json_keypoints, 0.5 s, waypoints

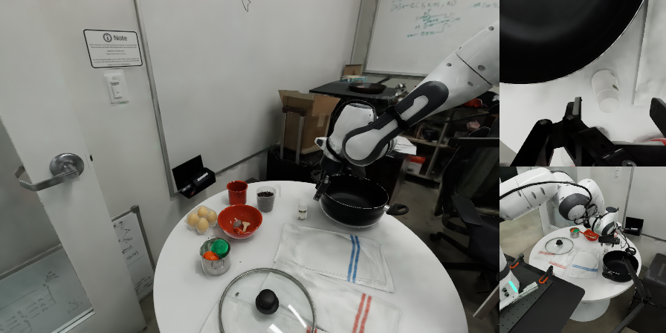R 700 -226 124, 23 7 -97, -31 95 0, 72. Camera 449 517 624, 53 -71 -46, -80 -60 0
{"arm": {"points": [672.2, -235.3, 240.3, 714.1, -270.1, 124.0, 685.2, -182.8, 123.8]}}

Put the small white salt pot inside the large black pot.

{"arm": {"points": [689.6, -231.3, 227.5, 735.6, -263.7, 111.8, 705.2, -176.3, 112.3]}}
